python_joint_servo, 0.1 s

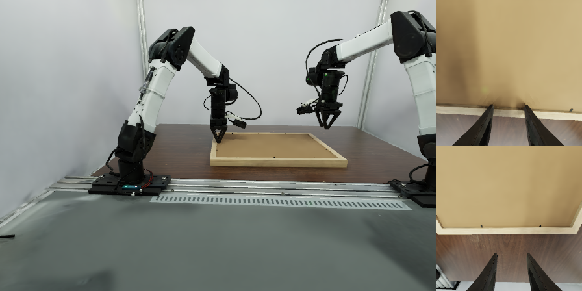R joints 27 114 96 -72 0 -65, 336 -226 101, 0 0 -100, 100 4 0, 44. L joints -32 121 93 -62 0 52, 340 185 38, -1 0 -100, -99 -11 1, 48. Camera -560 130 303, 95 6 -31, 6 -100 0
right.servo_j([0.474, 1.989, 1.674, -1.259, -0.006, -1.138])
right.gripper.move(0.044)
left.servo_j([-0.566, 2.119, 1.625, -1.076, 0.004, 0.904])
left.gripper.move(0.048)

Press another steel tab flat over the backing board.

left.servo_j([-0.593, 2.076, 1.524, -0.974, -0.056, 0.885])
left.gripper.move(0.049)
